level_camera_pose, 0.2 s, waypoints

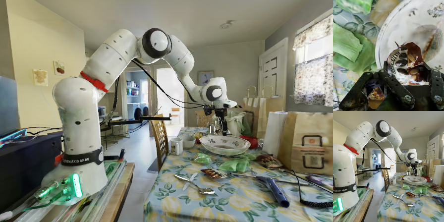R 357 214 816, 17 98 11, 20 -14 97, 63. Camera 373, 0 8 100, 100 3 0
R589554454517598511520486597063

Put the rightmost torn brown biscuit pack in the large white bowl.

R596565472519597512520484597022
